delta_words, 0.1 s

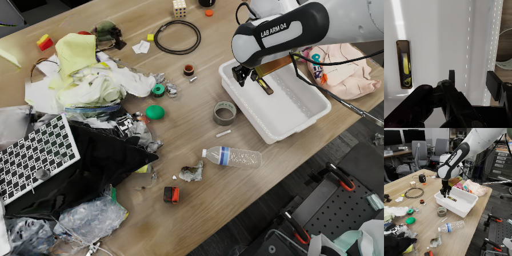R 191 687 526, 0 100 -3, -87 -1 -49, 41. Camera 826, 0 89 45, 100 0 0

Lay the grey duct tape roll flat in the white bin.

R left 26 down 1 near 18 tipaway 2 ccw 1 close 1
